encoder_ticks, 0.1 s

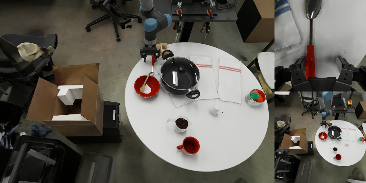R joints -230 -10 116 -201 -80 -45, 407 -214 19, 18 5 -98, -7 -100 -6, 58. Camera 1234 -305 1106, -47 0 -88, 0 100 0
-569,1937,3371,-238,1136,1531,58

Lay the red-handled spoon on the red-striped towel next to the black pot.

-568,1931,3377,-238,1136,1531,34
